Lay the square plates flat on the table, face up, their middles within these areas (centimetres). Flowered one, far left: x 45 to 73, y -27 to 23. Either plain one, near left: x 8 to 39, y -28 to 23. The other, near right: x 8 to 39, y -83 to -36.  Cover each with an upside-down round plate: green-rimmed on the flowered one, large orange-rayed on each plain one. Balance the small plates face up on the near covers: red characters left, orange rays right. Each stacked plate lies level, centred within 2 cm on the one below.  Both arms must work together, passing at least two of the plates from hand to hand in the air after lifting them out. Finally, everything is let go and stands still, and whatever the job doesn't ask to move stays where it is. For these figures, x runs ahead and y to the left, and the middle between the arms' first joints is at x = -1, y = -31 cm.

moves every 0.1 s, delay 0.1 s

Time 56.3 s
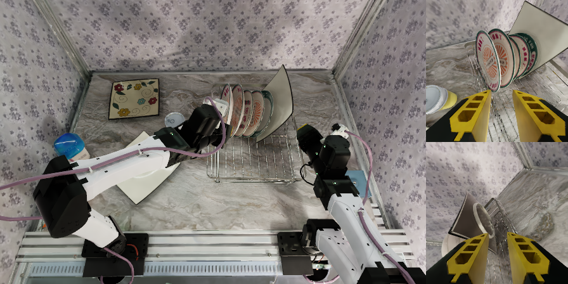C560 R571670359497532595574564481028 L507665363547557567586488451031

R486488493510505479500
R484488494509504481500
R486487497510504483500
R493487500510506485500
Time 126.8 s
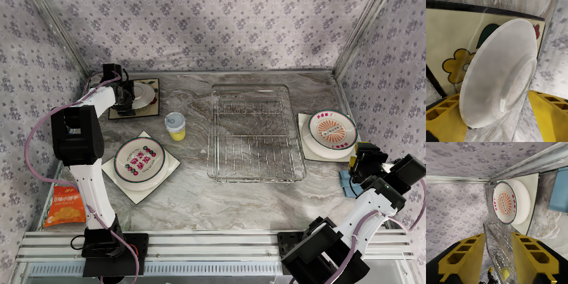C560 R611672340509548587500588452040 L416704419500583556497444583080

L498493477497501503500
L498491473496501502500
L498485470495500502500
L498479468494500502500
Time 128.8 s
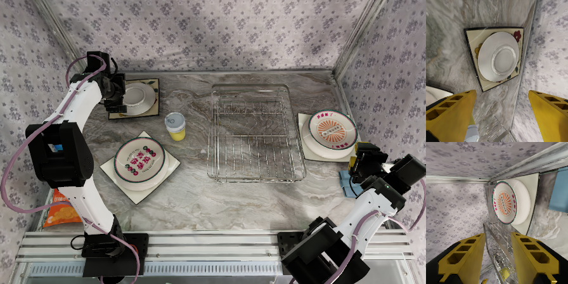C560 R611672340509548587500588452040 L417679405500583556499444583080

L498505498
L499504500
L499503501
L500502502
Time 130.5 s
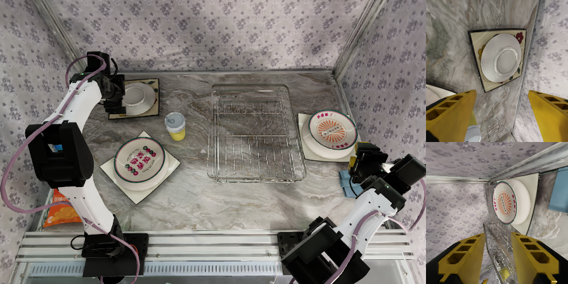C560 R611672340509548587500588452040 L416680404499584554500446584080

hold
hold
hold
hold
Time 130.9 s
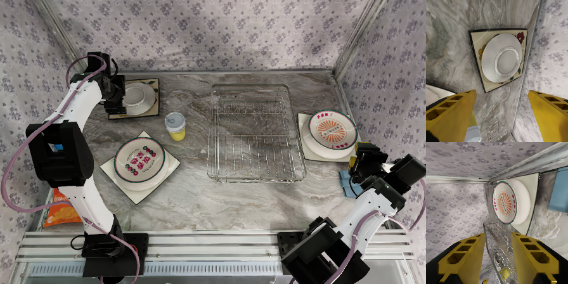C560 R611672340509548587500588452040 L416680404499584554499446584080

hold
hold
hold
hold
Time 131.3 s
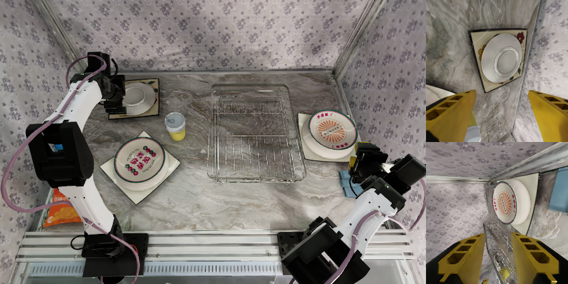C560 R611672340509548587500588452040 L416680404499584554499446584080

done
